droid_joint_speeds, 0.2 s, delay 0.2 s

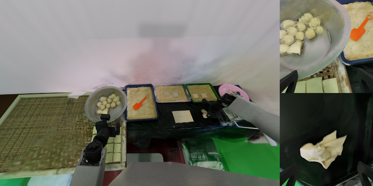R joints -15 -70 42 86 -3 -39 56, 465 -534 48, 2 0 -100, 83 -55 1, 89. L joints -42 7 2 -140 5 46 2, 340 226 188, 78 -7 -62, -9 -100 0, 89. Torso joints -123. Base. Head 0 56. Camera 160 59 785, 55 -2 -83, -1 -100 2

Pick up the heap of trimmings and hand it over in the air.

[0.00, 0.00, 0.00, 0.00, 0.00, 0.00, 0.00, 0.00, 0.00, 0.00, 0.00, 0.00, 0.00, 0.00, 0.00, 0.01, 0.000, 0.000, 0.000, 0.00, 0.00, 0.00]
